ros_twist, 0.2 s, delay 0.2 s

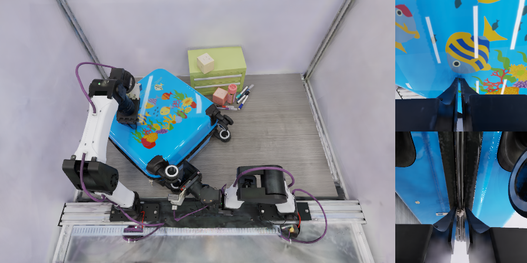R 166 94 116, 70 71 -4, 4 2 100, 11. L 287 283 238, 26 -2 -97, -7 -100 0, 0. Camera -154 9 951, 50 3 -87, 0 -100 -4

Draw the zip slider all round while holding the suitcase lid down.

right_twist: {linear: {x: -0.002, y: 0.005, z: -0.003}, angular: {x: 0.02, y: 0.01, z: -0.15}}
right_gripper: {position: 0.000}
left_twist: {linear: {x: 0.000, y: 0.000, z: 0.000}, angular: {x: 0.00, y: 0.00, z: 0.00}}
left_gripper: {position: 0.000}
